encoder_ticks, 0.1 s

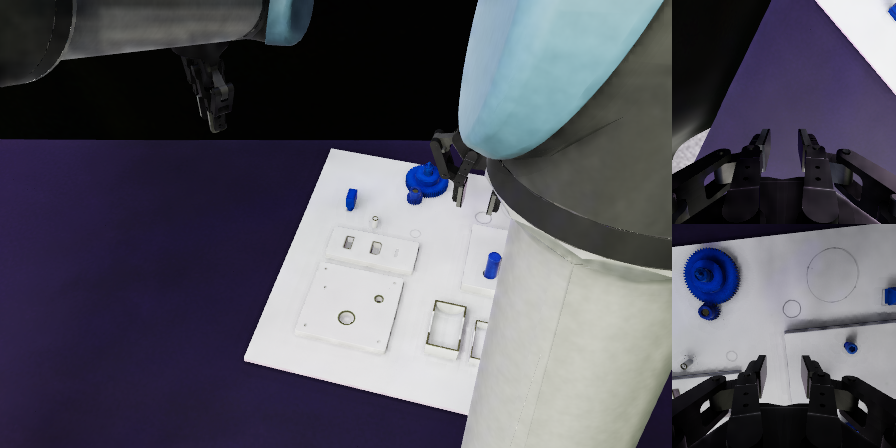R joints -188 -79 119 -130 -90 14, 497 -185 89, 0 0 -100, -37 -93 0, 32. L joints -201 -67 95 -118 -90 40, 620 158 128, 0 0 -100, -87 -49 0, 26. Camera -115 -3 713, 67 0 -74, -1 -100 0
-91,1154,3397,571,1021,2207,32,-239,1287,3131,701,1026,2502,26

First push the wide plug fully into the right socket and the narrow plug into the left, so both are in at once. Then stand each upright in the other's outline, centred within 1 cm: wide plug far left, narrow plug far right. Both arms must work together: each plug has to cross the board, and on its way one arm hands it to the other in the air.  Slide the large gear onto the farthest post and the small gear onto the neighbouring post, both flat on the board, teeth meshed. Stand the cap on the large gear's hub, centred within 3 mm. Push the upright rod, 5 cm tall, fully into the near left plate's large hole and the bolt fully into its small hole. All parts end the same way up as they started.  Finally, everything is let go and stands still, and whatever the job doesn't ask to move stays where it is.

-127,1067,3513,541,1021,2106,32,-239,1287,3131,701,1026,2502,26
